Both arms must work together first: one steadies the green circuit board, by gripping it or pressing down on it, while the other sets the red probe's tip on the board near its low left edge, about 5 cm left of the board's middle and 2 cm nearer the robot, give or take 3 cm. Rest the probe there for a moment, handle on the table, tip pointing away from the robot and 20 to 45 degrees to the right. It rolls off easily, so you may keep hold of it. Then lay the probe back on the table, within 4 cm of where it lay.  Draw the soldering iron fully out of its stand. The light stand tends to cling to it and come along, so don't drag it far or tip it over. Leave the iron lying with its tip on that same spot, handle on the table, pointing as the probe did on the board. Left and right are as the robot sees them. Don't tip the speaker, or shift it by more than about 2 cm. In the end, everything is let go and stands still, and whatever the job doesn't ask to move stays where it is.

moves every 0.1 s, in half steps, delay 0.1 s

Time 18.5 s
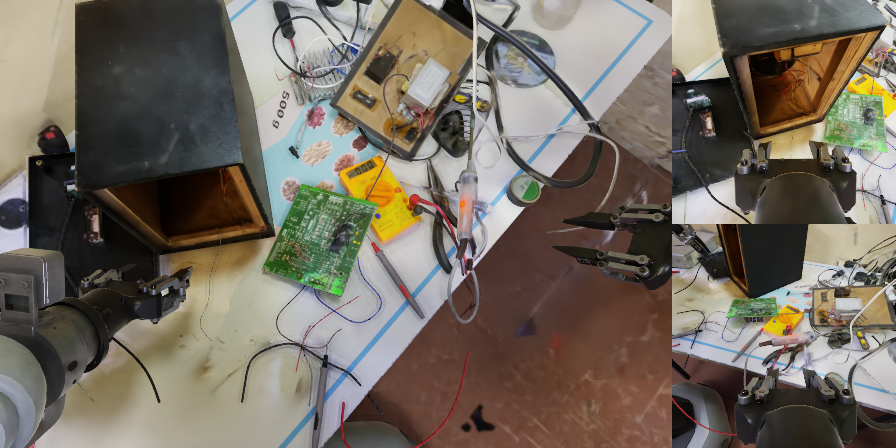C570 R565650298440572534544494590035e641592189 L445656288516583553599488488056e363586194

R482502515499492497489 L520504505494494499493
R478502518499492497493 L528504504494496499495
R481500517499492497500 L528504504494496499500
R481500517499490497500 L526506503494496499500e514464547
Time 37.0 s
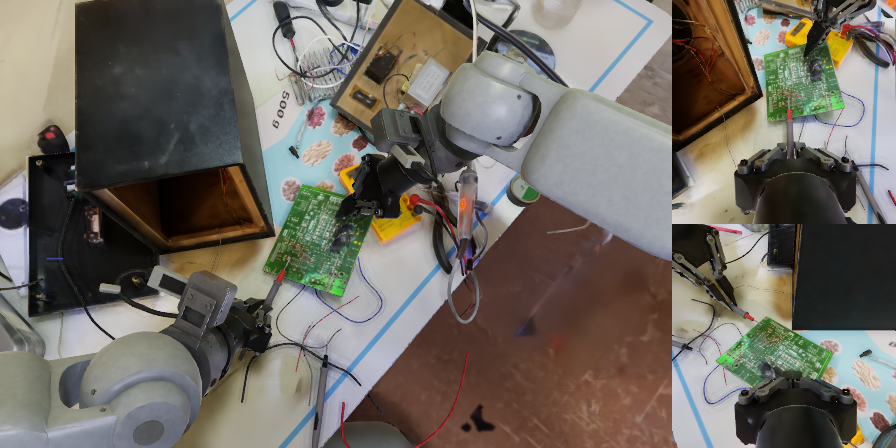C570 R497676312447584491480498598000e601588262 L474678280522589540590496457011e378573230

R510468506505502503500 L522482501504492498490
R515474506505502503500 L523486500502494497490
R518476508505504503500 L526488499499492497490
R522476510505504503500 L528488500501492498490
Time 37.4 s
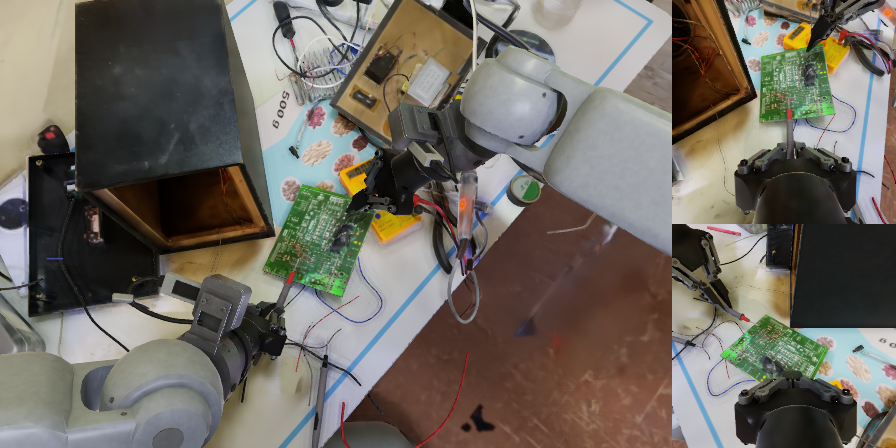C570 R501673313446584494482495598000e605587259 L478676278521589540593495463011e382572235

R518474508507504504500 L527488501502492497490
R518474508507504504500 L526490499502490497490
R521474507505502503500 L526488499501490498490
R520474509507502504500 L529488498501492498490
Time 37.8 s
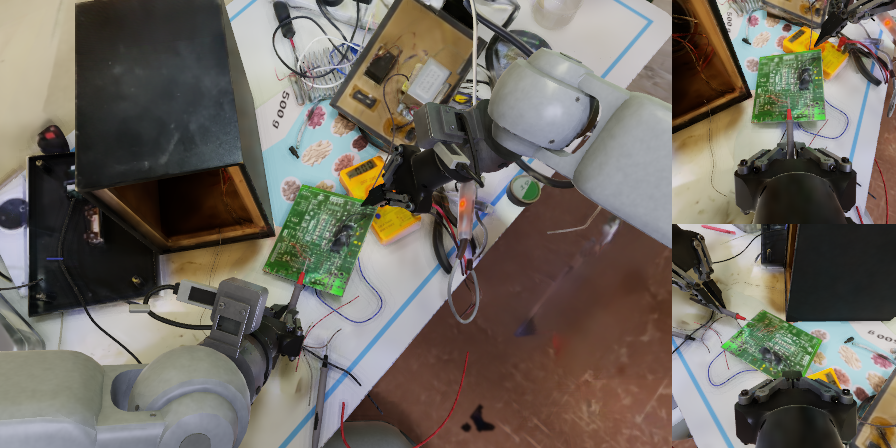C570 R506670314445583499485491598000e610586255 L483675277519589541595493470011e386572241

R510480506505502503500 L519490504
R510480506505502503500 L519492504501494498490
R515476506505504503500 L521490503500488496490
R522474510507504504500 L527488506500488496490
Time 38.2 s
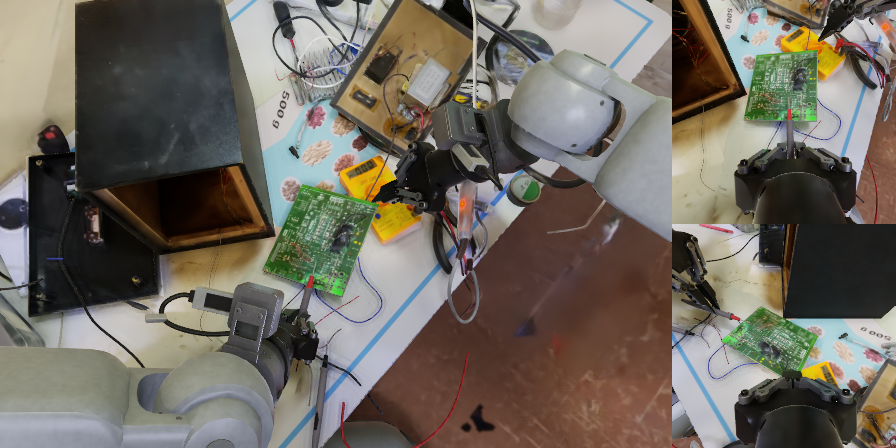C570 R511668316444583503488488598000e614585251 L487674276518589541597491477011e392571246

R520476509507504504500 L525490505501490498490
R520476509507504504500 L528490507502490497490
R520474509507502504500 L528490504500488496490e523520525
R520474509507502504500 L527490506500486496490e523524525
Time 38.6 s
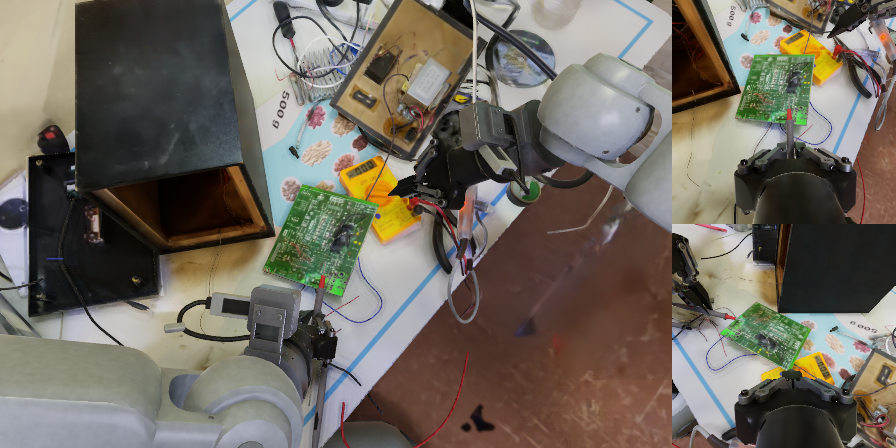C570 R516666317443582508490484598000e618585247 L491674276516589542598490484011e397573251

R520474509505504503500 L529490505500486496490
R518474508505504503500 L528492507499486497490
R520474509507504504500 L527492509500486496490
R523474508507504504500 L527492509500486496490e523522520
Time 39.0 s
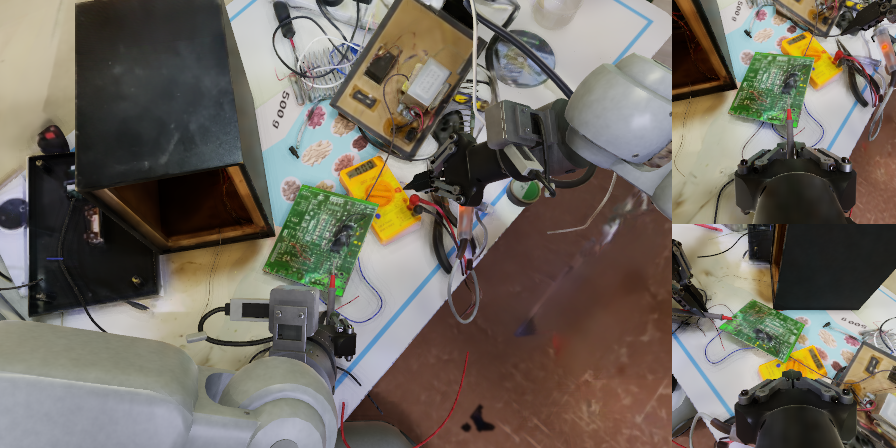C570 R521663318442581512493481598000e621585243 L497673277514589542599487494011e402576255

R512480507505502503500 L518492505499492497490e514522512
R509478508505502503500 L521492507500492496490
R515476506508502502500 L522494510500486496490
R522474510508504502500 L526494510500484496490
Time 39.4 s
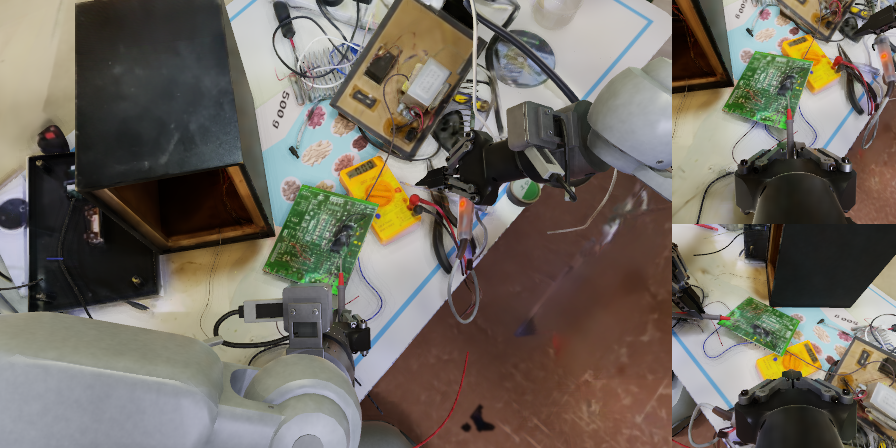C570 R525661319442580516496477597000e624585239 L500673277513590542599485502011e406579259

R518474508507504504500 L526492510499484497490
R516476509507502504500 L523492508499488497490
R518478508507502504500 L524494511500486496490e520524514
R521478507507504504500 L524496511499484495490e522530515
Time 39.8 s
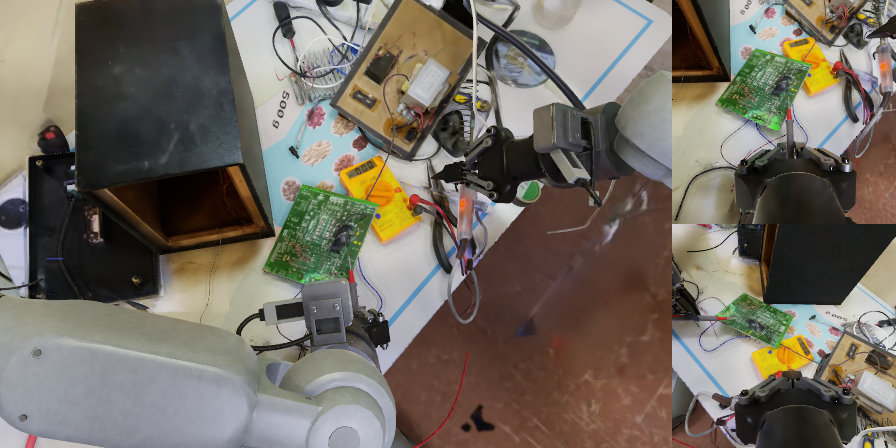C570 R531659321441578521499473596000e627585234 L505673278509590542598483514011e413581263

R523478508507504504500 L528494511499484495490
R520478509508504502500 L525494512499482495490
R516480509508504502500 L520494509500488496490
R515482506507504504500 L519496511499488497490
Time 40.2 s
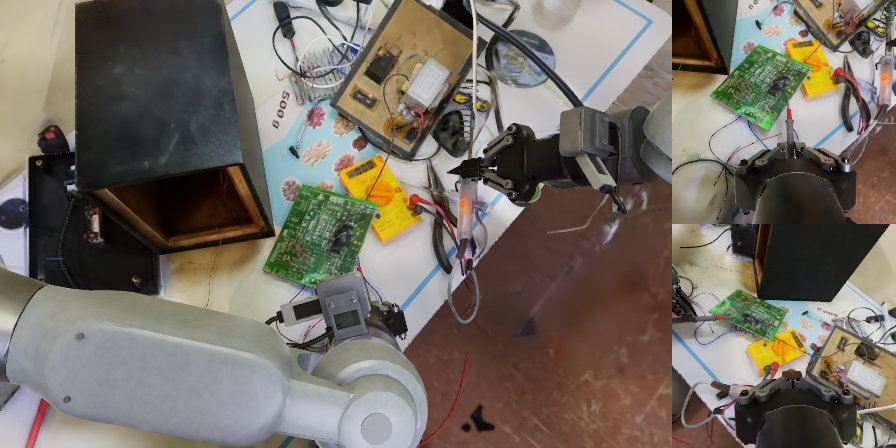C570 R535657322442577526502470595000e630585230 L509673280508590542596481523011e418585265

R520484509507504504500 L524496511498484496490e524526511
R525486509509504505500 L527496513499482495490e526532510
R523486508509504505500 L525498512499482495490
R518490505505504503500 L519496511499488497490
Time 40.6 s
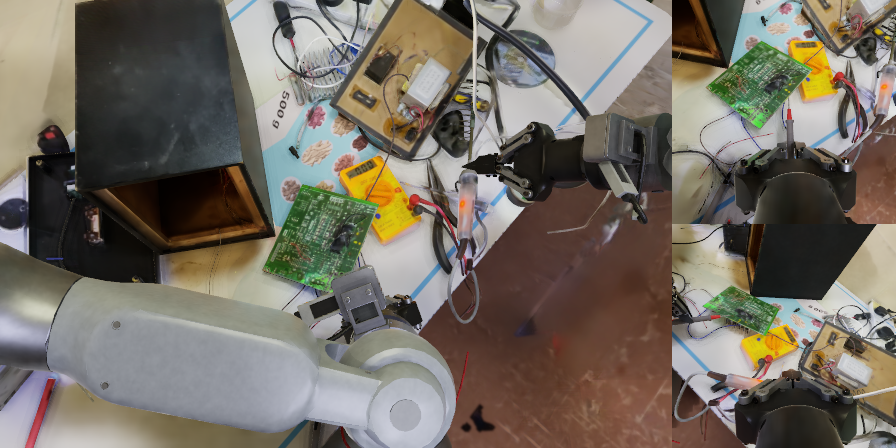C570 R541656324441574532506465593000e633586225 L513674282505591541592479534011e423589267

R516492504508504502500 L518498513499488497490
R519494506510506503500 L522504515499486497490
R525498505509506505500 L523506516498484499490
R524500507509506505500 L522506517497484498490e528524507
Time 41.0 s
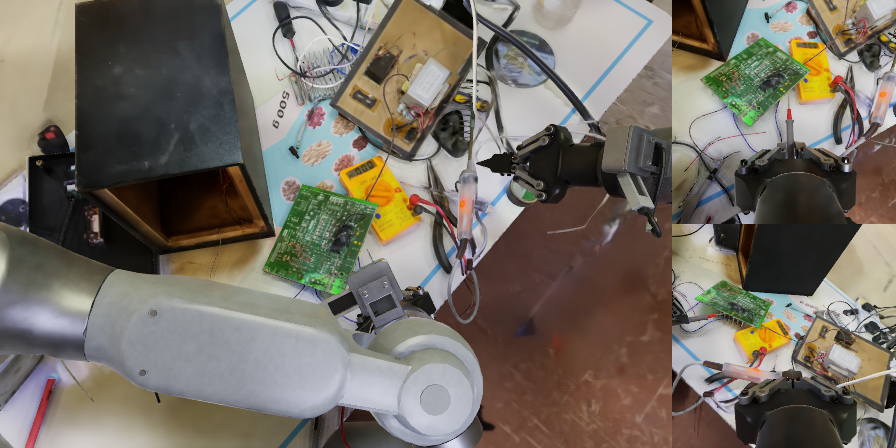C570 R545656325441571538510460591000e635588221 L517675284502591541588479542011e428591268

R520500505507506504500 L521504516498486496490e520524505
R517502503508504502500 L514510515498488499490
R519504504510504503500 L511514518499492502490
R520508505509506505500 L509516521499494502490
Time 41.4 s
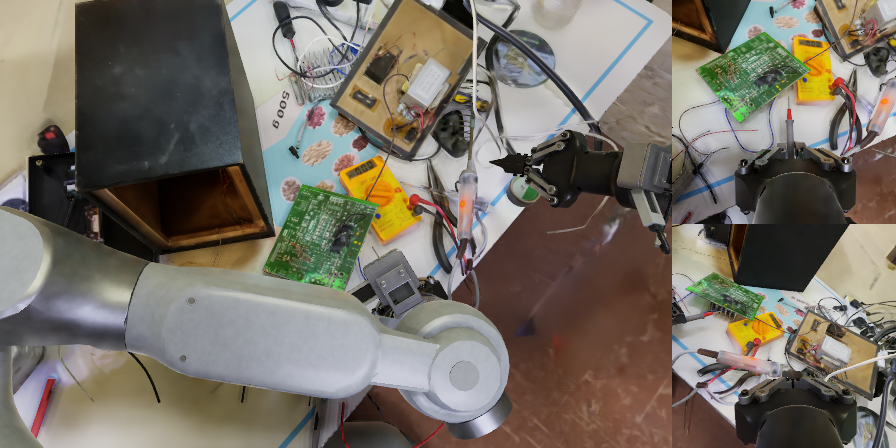C570 R550658326442567546515454587000e637589215 L520679287499592539585480549011e433594270

R522510506509508505500 L509518521499494502490
R517508503507506504500 L508514518499494502490
R517508503508504502500 L501514519
R518506505510506503500 L495514520
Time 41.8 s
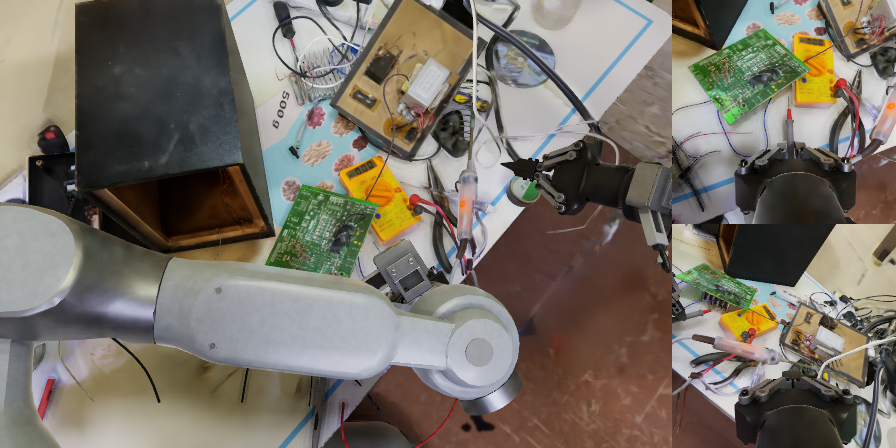C570 R554661328443564552519449584000e638591211 L521682290497593538584482551011e435596270

R520510505509506505500 L493516521500496500490
R511506501505504503500 L495508518
R514506503505504503500 L493508517
R518506505510506503500 L491510520
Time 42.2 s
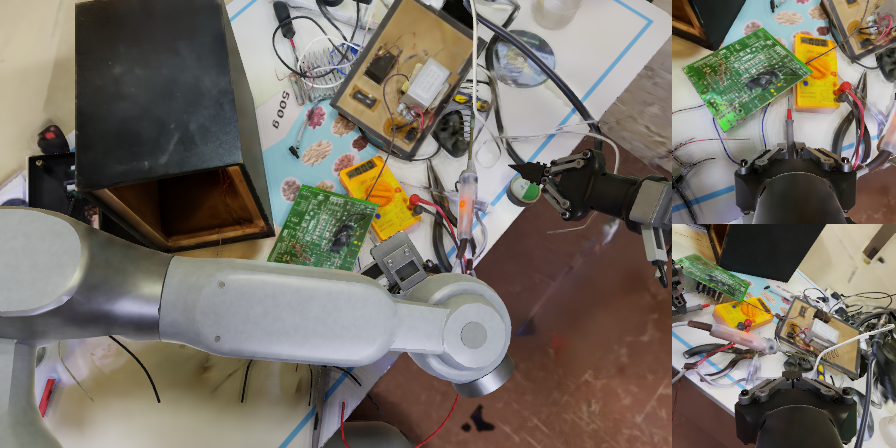C570 R558663328443560557523445580000e639591208 L520685293497593538584482552011e434598270

R523512504510506503500 L487514523
R511506501505504503500 L492510514
R507500504 L496506507
R502494504 L500500504500498500515
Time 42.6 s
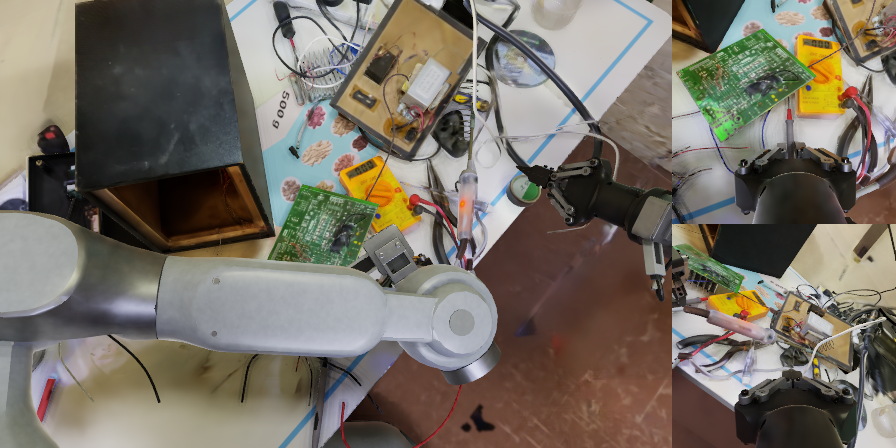C570 R561666329445557561527443577000e639592206 L518688295497593538584482552011e433600269

R501494503 L500498504500498500515
R501494503 L501498503500498500513
R501494503
R501492503
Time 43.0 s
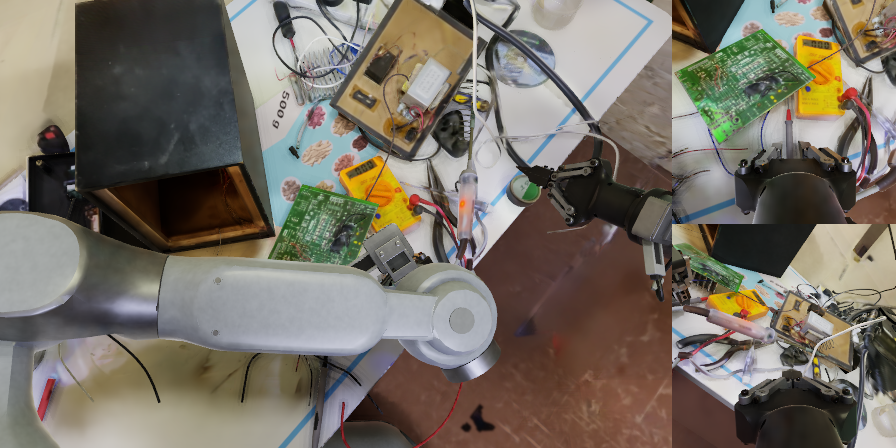C570 R561666329445557561527443577000e639592206 L518688295496593538583482552025e433600269

R501492503
R501492503
R499494502 L502486497501502498500
R499496502 L502476492
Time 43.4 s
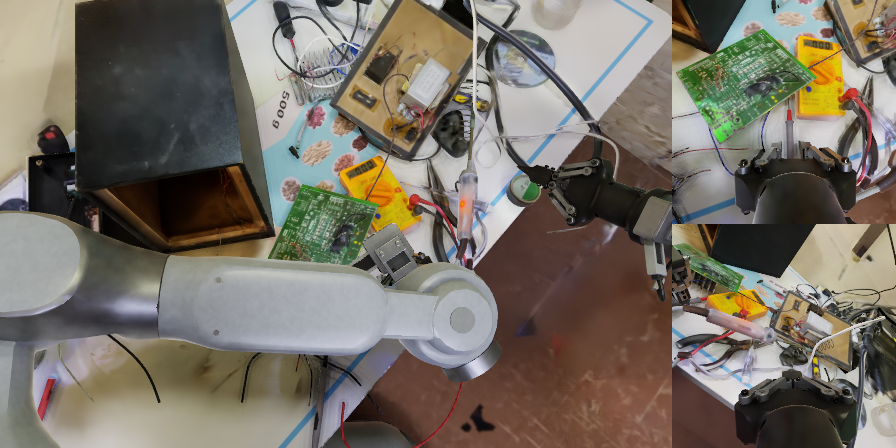C570 R561666329445557561527443577000e639592206 L518687295496593537583482552026e433599269

R499496502 L501468489
L503468490502504497500
L504472493
L502474492502506497500
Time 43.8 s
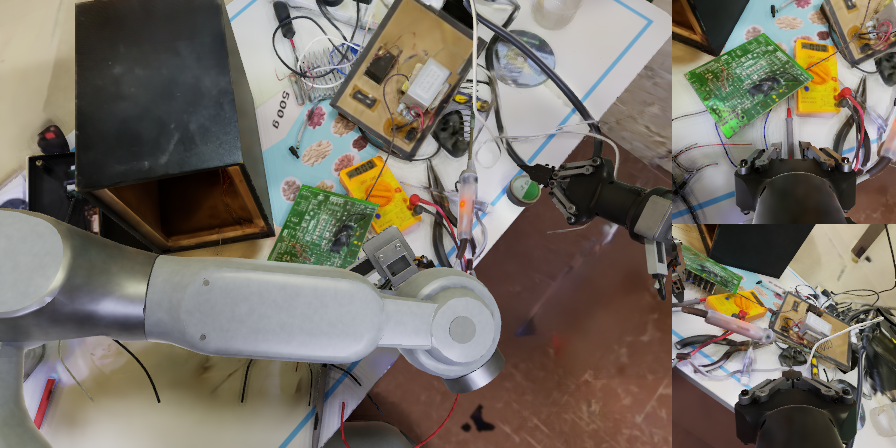C570 R561665329445556561527442577000e639592206 L518683293498593538584481551026e431597269

L503472490503512495500
L503470490502512492500
L506472490501510494500
L507474492503510495500
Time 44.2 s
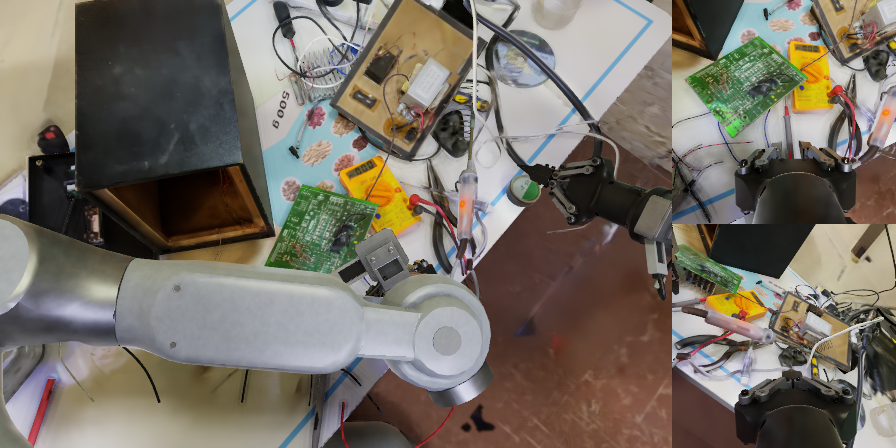C570 R561665329445556561527442577000e639592206 L518678290504592538587478545026e427596268

L506476494503510495500
L503480495501508494500
L503482495501508494500
L503482495502508497500
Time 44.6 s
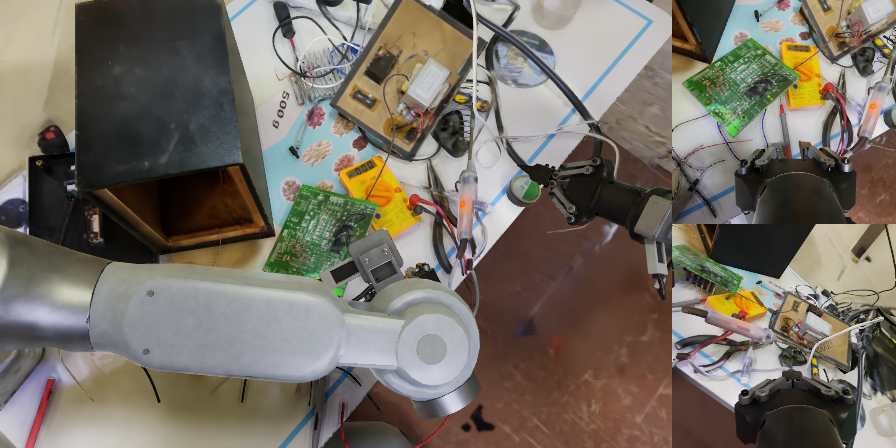C570 R561665329445556561527442577000e639592206 L519674289509592539588474539026e424595267

L503482495502506497500
L504482498502506497500
L502486497502506497500
L502486497502504497500
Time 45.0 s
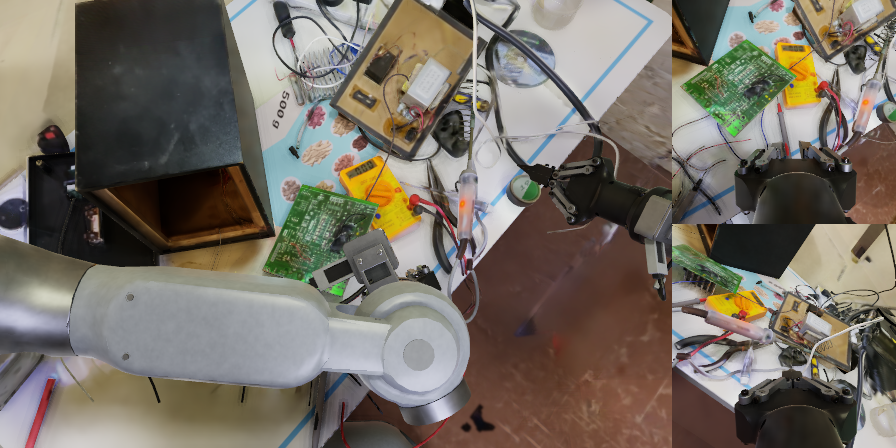C570 R561665329445556561527442577000e639592206 L519672288513591539589473535026e421594266

L502486497502504497500
L504486498502506497500
L504488498
L504486498502504497500
